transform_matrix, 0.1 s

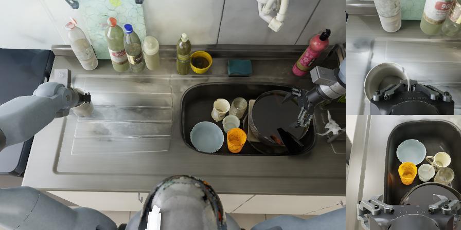R 443 -355 316, -6 40 -92, 100 0 -6, 102. L 529 385 261, 49 0 -87, 1 -100 1, 6. Camera -1 3 1209, 44 4 -90, 4 -100 -3
right matrix: 0.022 0.998 -0.057 0.443 0.917 0.002 0.398 -0.355 0.398 -0.061 -0.916 0.316; gripper: 0.102
left matrix: 0.874 0.010 0.486 0.529 0.013 -1.000 -0.004 0.385 0.486 0.010 -0.874 0.261; gripper: 0.006

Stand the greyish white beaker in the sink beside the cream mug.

right matrix: 0.021 0.998 -0.057 0.442 0.917 0.003 0.398 -0.355 0.398 -0.061 -0.916 0.316; gripper: 0.103
left matrix: 0.867 0.012 0.498 0.533 0.012 -1.000 0.003 0.388 0.498 0.004 -0.867 0.274; gripper: 0.000
